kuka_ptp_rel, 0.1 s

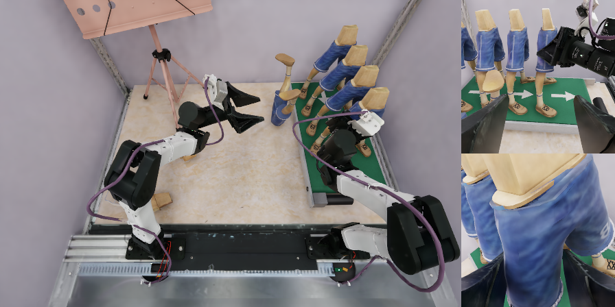R joints 15 72 29 53 56 12, 361 -349 241, 75 -65 10, -59 -73 -34, 57. L joints -28 105 65 72 52 -25, 351 -40 314, 9 -94 32, -99 -10 -1, 69. Camera -117 19 860, 50 3 -87, 0 -100 -4

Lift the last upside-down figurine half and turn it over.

R: PTP_REL {A1 -0.06, A2 -0.02, A3 -0.22, A4 0.29, A5 -0.19, A6 -0.24}
R: GRIP(85.4)
L: PTP_REL {A1 -0.25, A2 0.21, A3 1.67, A4 -5.93, A5 -0.78, A6 1.60}
L: GRIP(63.9)
